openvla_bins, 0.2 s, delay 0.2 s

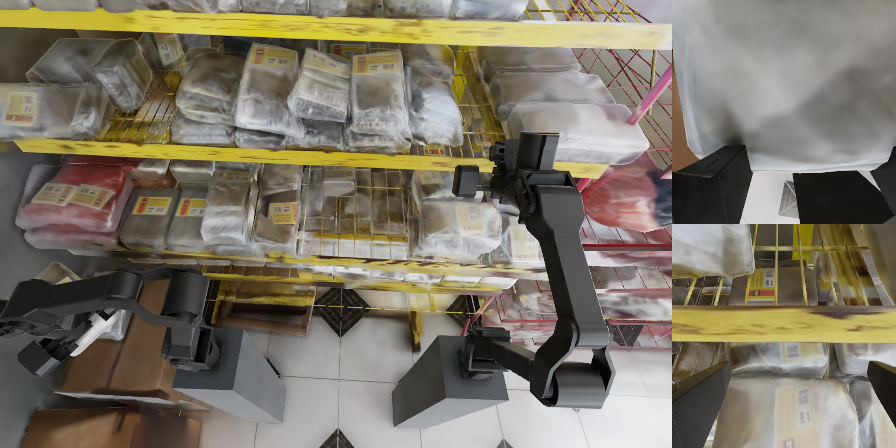R 330 -102 757, 3 -31 95, 100 4 -2, 86. L -534 233 760, -23 39 89, 58 -68 45, 57. Camera 867, 0 -56 -83

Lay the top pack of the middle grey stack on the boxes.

128 128 128 128 128 128 255 115 154 158 129 112 103 49
